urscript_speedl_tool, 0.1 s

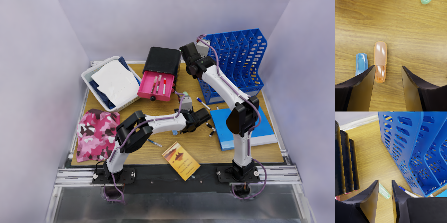R 151 717 660, 28 56 78, 94 -2 -33, 20. L 84 897 456, -11 68 73, 98 -4 18, 43. Camera 962, 0 87 49, 100 0 0

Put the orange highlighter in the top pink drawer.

speedl(in_tool([0.016, 0.023, 0.007, -0.04, -0.01, 0.04]), a=5) # right
rq_move(195) # right
speedl(in_tool([0.000, 0.000, 0.000, 0.00, -0.01, -0.06]), a=5) # left
rq_move(125) # left
